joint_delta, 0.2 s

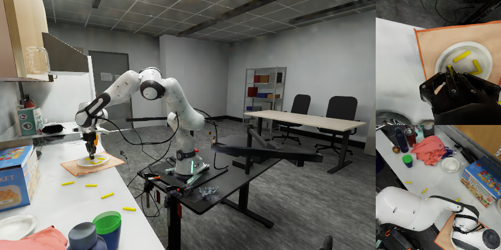R joints 14 36 -58 -115 39 129 -66, 451 -388 161, 0 -1 -100, 1 100 -1, 9. Camera 811 850 612, -68 -70 -21, -71 70 0

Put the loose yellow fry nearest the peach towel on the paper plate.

R500495499498500498500491
